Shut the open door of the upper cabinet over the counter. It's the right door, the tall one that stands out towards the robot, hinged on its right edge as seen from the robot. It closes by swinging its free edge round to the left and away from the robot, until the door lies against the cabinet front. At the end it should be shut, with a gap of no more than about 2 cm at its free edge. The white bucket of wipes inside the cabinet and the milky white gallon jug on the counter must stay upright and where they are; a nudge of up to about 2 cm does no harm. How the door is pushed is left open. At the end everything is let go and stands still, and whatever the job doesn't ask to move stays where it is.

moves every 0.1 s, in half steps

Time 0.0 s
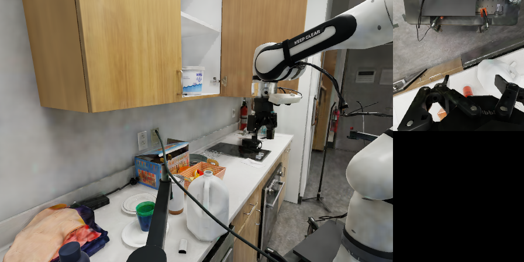C513 R557557438501600495419498442088e624471344

R525476520502506510460
R548452541504512520460
R577424564505518530460
R593402577506520538460
R597392578507522545460
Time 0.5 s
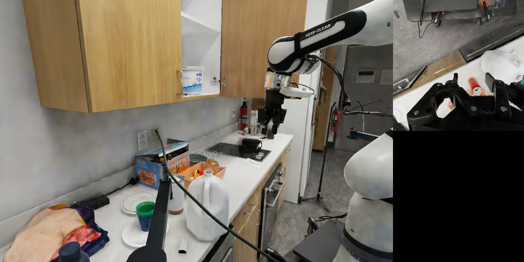C513 R568548448489599498414489450053e627472342

R596390574507520545460
R595390572506520543460
R592390571503520542461
R591390574503520542471
R590392576503518542480
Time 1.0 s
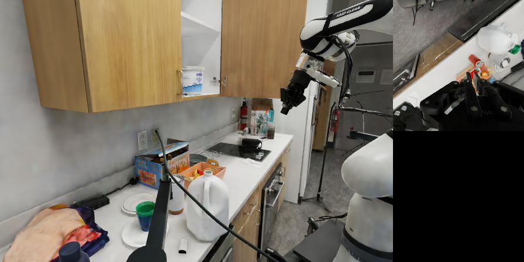C513 R587529464462592508413468463006e631474340

R591394583503518542489
R592396586503518540500
R592396591501518540500
R589394596502518538500
R586394599502516538500
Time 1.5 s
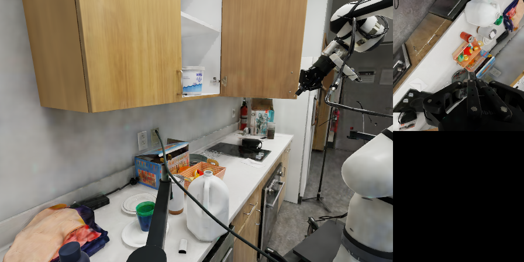C513 R606511479441578520420446475000e633472347

R585394602504516537500
R584394604504516537500
R585392606503516535500
R584392609505516535500
R582398610505516530500
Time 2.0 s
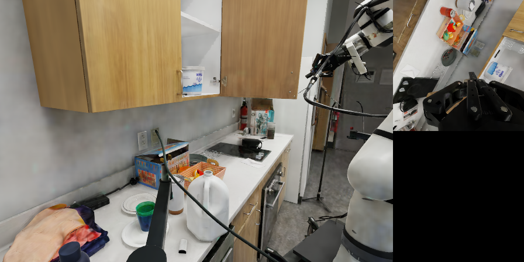C513 R623492496424556532437424484000e630470365

R556424583504510516500
R545442577505510507500
R534450575503508503500e396524668
R540460579503510503500
R553480585501512504500
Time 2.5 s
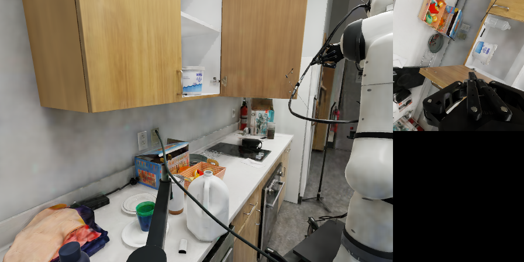C513 R632478509419542541449415485000e617471389

R559494589498512507500
R557494585498510512500
R547494587497510514500
R536494591498510516500
R524496589498510518500
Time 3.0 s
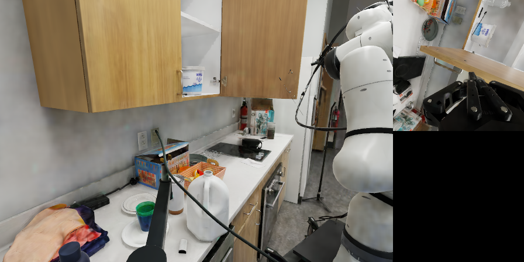C513 R641477525419532549457410488000e618479407

R502496592498510518500
R488494595499512520500
R480490592501514519500
R482486569501510514500
R480486553501508508500
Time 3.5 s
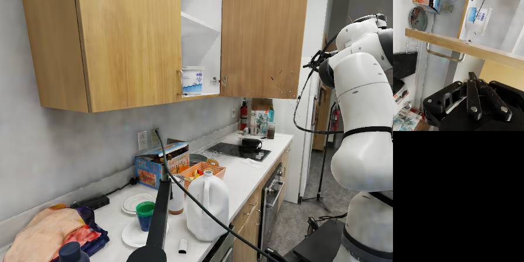C513 R639479540418523553467406490000e619484414

R478484541500506504500
R473482536
R473482534
R476484531
R481486529
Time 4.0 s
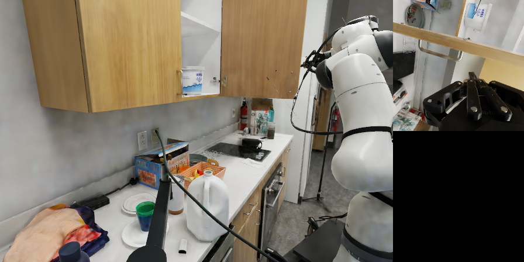C513 R634478545419522554468406490000e617485415

R484488526
R486488525
R484488526
R486488525e503502503
R488488520e504502500
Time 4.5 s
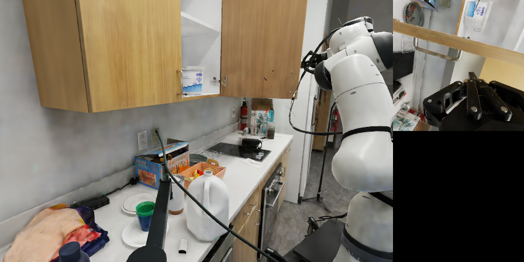C513 R631478548419522554468406490000e617486416

R494488513
R502488506
R507486502
R507486502
R504488500
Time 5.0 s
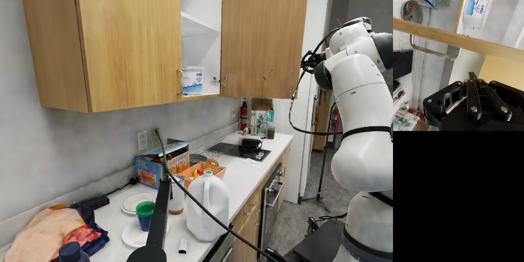C513 R631477549419521555469406490000e617486417

R500494500
hold
hold
hold
hold
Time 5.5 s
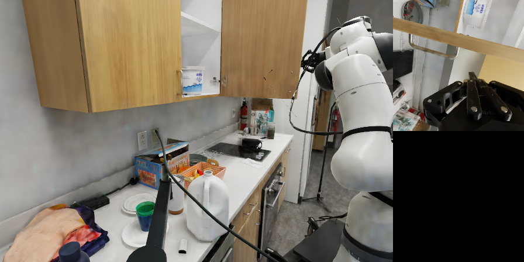C513 R631477549419522555468406491000e617485416

hold
R489500477
R477500453
R461498429
R450496412504500505500
R445498404507498506500
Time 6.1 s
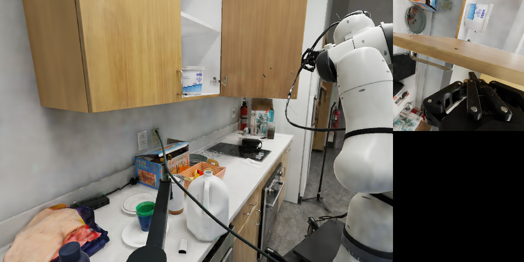C513 R626476542421525555465407493000e614479407

R439502399507498508500
R432506398506496509500
R428506399506496510500
R423506402506494510500
R419508403507492512500
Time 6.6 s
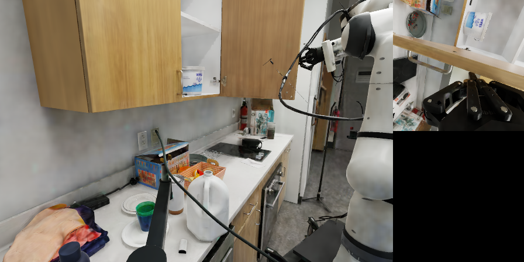C513 R616475529422526557463407493000e617469383

R413508405505492513500
R408508409503492514500
R407510416503494512500
R409514422499494509500
R412518429498496507500
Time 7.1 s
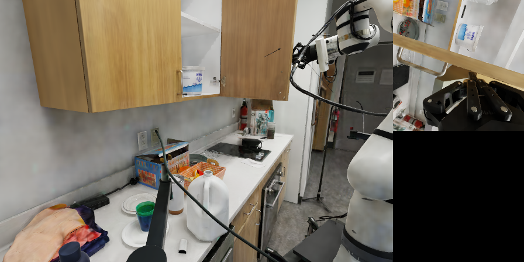C513 R599473516420522556466407489000e628469362

R412522436496498506500
R415526441496498506500
R415528448496498506500
R416530451495498504500
R419530457495500504500
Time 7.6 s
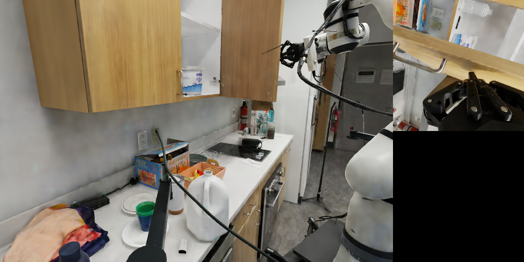C513 R582473507419521555467407487000e630470352

R416528462493500505500
R415528465493500505500
R416528467494500507500
R415528471494500507500
R415528475493500509500
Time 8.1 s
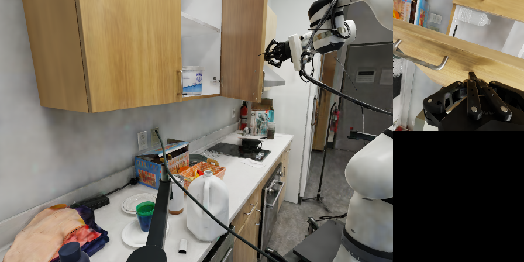C513 R564473500420522555465407487000e629471348

R414526478493500509500
R412526483493500509500
R409526487492500507500
R408526491492500507500
R407526498492500507500
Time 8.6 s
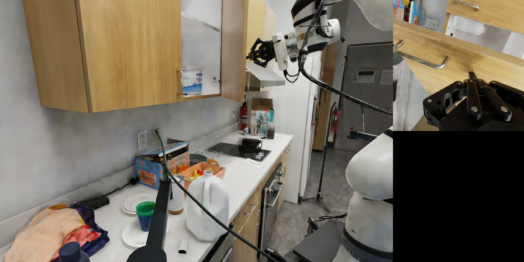C513 R547473495419522555466407486000e627471347

R403528506492500507500
R404530514492500507500
R401530522491500506500e473484558
R400526531491500506500
R400522535491500506500
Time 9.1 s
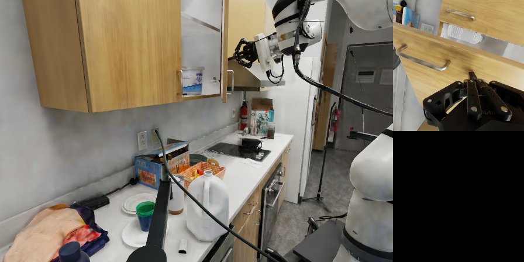C513 R529474493419521555466407486000e624469352

R398522542492500507500
R399522548491502506500
R398522551493502505500
R398522557493502505500
R398522562493502505500
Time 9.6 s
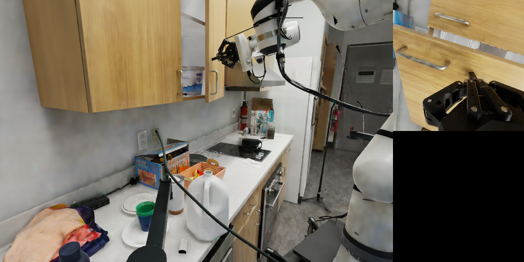C513 R511474496418521554467406487000e616467361

R398522564493502505500
R406522567495502504500
R416524565493502505500
R430524562493504505500
R443524557493504505500
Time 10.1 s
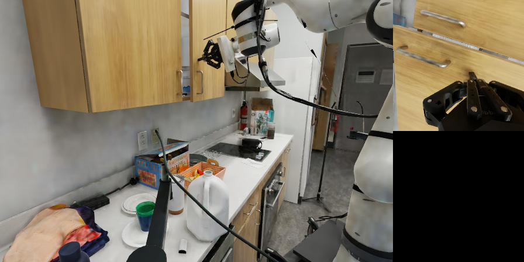C513 R496474502418521553467406487000e606467370

R451522551493504505500
R460522546493502505500
R470522540493502503500
R475524536494502502500
R477526535494502502500
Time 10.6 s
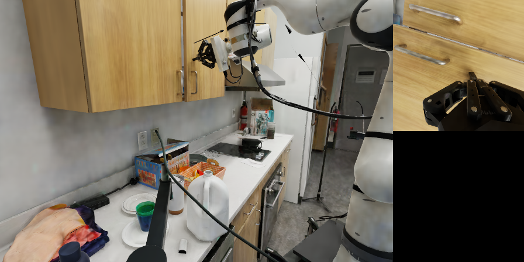C513 R491473505418520553468406487000e601467375

R476528533494502502500
R475528534494502502500
R475530534494502502500
R480530531494504502500
R485530527493504503500
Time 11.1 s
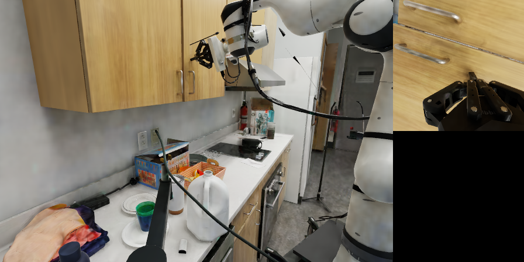C513 R489473507418520554468406486000e599468377

R489530526493504503500
R490528523493502503500
R492528523494502500500
R492530523494502500500
R494528522
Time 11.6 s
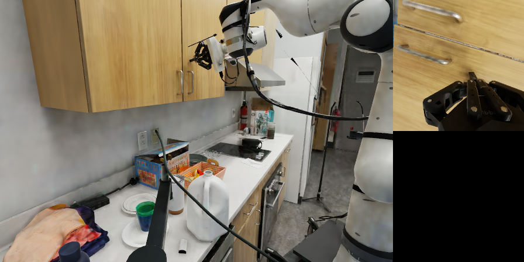C513 R488475508418521554468406488000e598468378

R496520517
R498508512
R500500504
hold
hold
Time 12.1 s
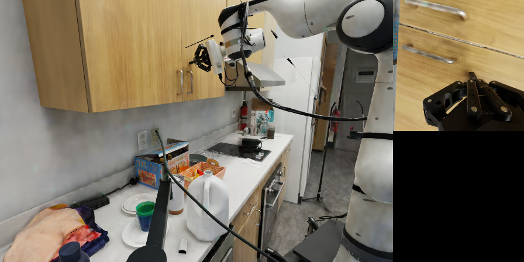C513 R487477510419521554468406490000e597468378

hold
R533472480500500500540
R567444457500500500540
R598420433500498500540
R622408407500496500540
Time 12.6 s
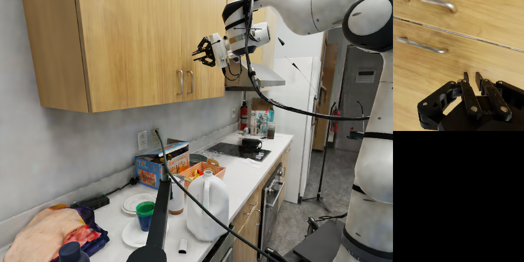C513 R494468509420519556470405490024e600468376

R600440411499494498540
R569480423498494494540
R538514444497494493540
R519530460496494491540
R511530468496494491532
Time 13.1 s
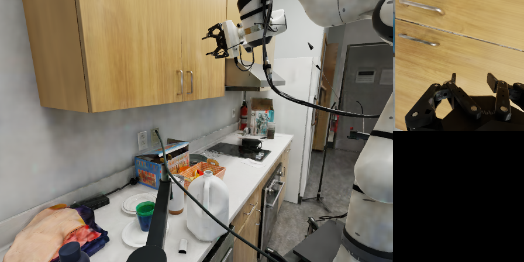C513 R503460502419518556471405489068e609467368

R510524470497494493524
R511514472498494494515
R510506477499496496506
R509502484
R505500491
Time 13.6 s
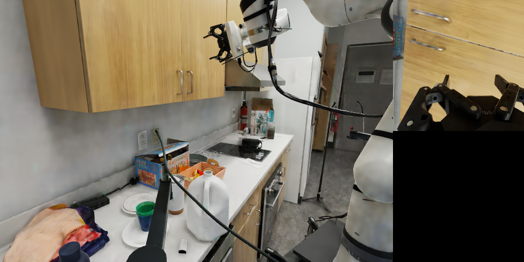C513 R505462498418521554469406489088e611466366

hold
R498502505
R497500508
R497500508
R497498508
R497498508
R497498508
R497498508
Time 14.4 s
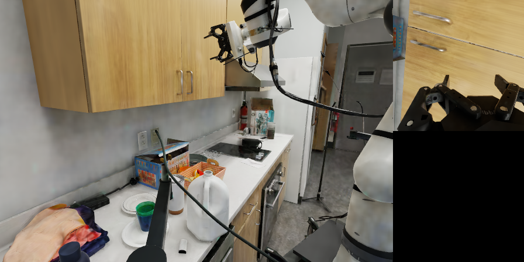C513 R505463498418521554469406490088e612467365

R496498506
R496496506
R498494505
R497494503
R499496503
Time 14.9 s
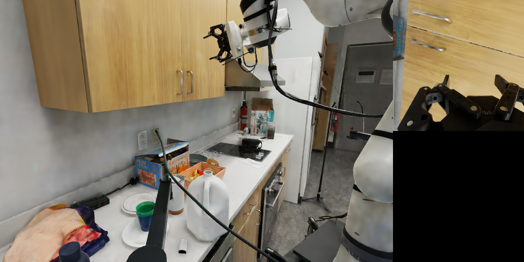C513 R504463499418521554469406490088e611466365

hold
hold
hold
hold
hold
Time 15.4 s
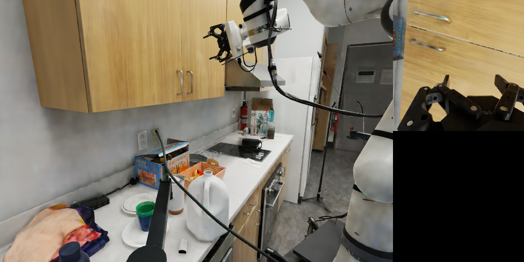C513 R504462499418521554469406490088e611466366

hold
hold
hold
hold
hold
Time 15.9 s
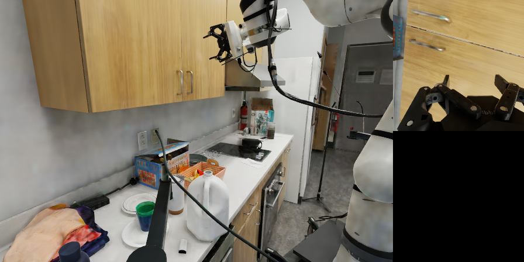C513 R504462499418521554469406490088e611466366

hold
hold
hold
hold
hold
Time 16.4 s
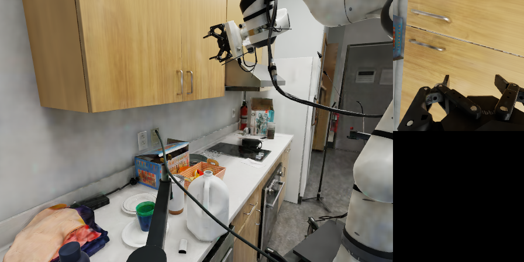C513 R504462499418521554469406490088e611466366

done
